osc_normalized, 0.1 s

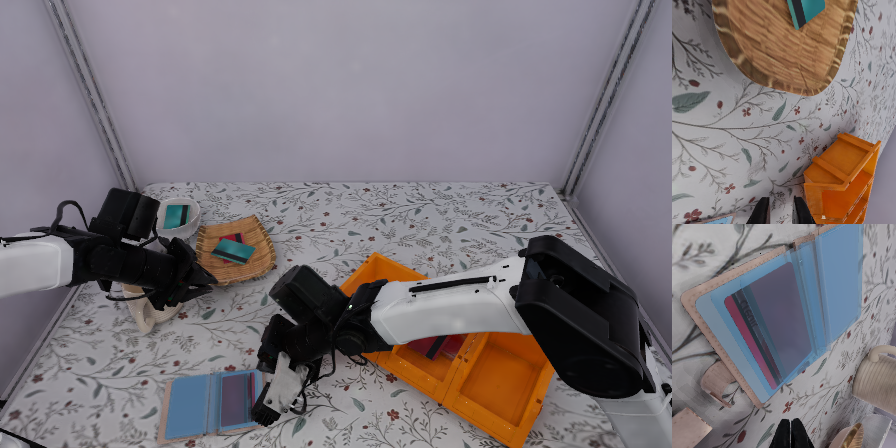R 206 134 52, 10 68 -72, 11 72 69, 0. L 321 241 118, 44 -49 -75, 50 -56 66, 12. Camera -165 -3 668, 76 3 -65, 3 -100 -2

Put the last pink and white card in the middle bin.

[0.000, 0.000, 0.000, 0.000, 0.000, 0.000, 1.00, -0.088, -0.004, -0.016, -0.003, 0.000, -0.076, 0.73]
